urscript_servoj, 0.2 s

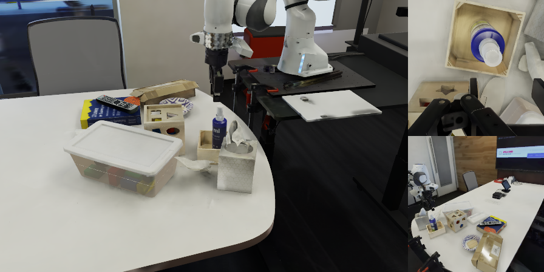R joints 33 15 -1 -141 0 157 38, 415 256 239, 1 2 -100, 13 99 2, 58. Camera 746 1370 786, -22 -83 -52, -97 25 1
servoj([0.5699, 0.2573, -0.0216, -2.4667, -0.0001, 2.7482, 0.6576])
rq_move(87)

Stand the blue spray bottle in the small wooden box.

servoj([0.5741, 0.1454, -0.0247, -2.5119, -0.0113, 2.6642, 0.6656])
rq_move(86)
